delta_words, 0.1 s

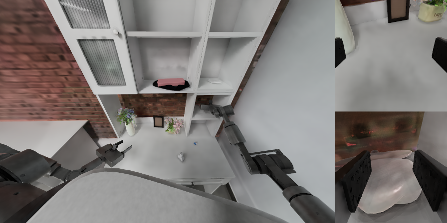R 391 492 770, 23 36 91, 97 0 -24, 42. L -332 661 439, 46 35 82, 87 0 -49, 94. Base. Head 14 37. Camera 803, 0 60 80, 100 0 0

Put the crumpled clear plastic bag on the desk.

R left 3 down 5 away 6 tipaway 0 close 1 L right 0 B500500500 E499500
